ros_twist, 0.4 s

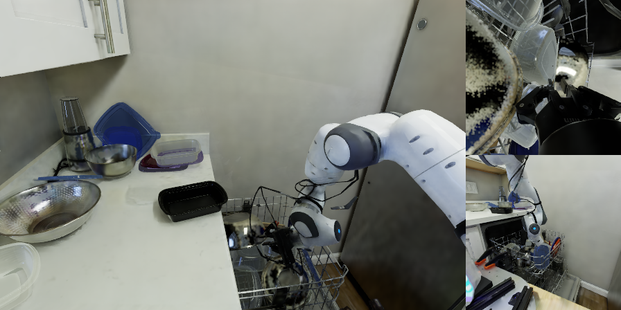R 621 146 -258, 64 47 -61, 57 24 78, 27. Camera -110 522 516, 87 -26 -42, -27 -96 4

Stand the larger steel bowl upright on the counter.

twist: {linear: {x: 0.003, y: 0.000, z: 0.005}, angular: {x: 0.00, y: 0.01, z: 0.00}}
gripper: {position: 0.000}
